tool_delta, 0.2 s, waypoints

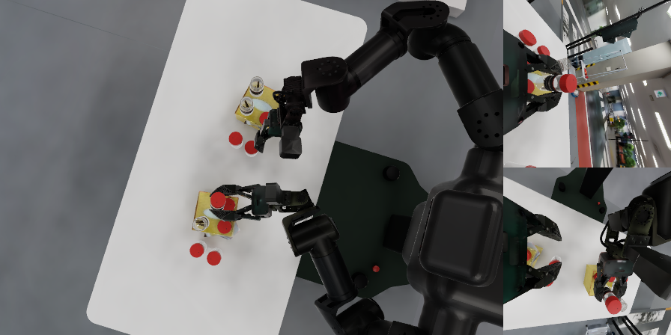R 62 1216 128, -16 89 -43, -99 -15 5, 57. L -107 1197 -19, -98 21 -2, 3 22 98, 38. Camera 1372, 0 100 7, 100 0 0

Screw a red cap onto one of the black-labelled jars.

R473509488507487488499 L501506524505495484485
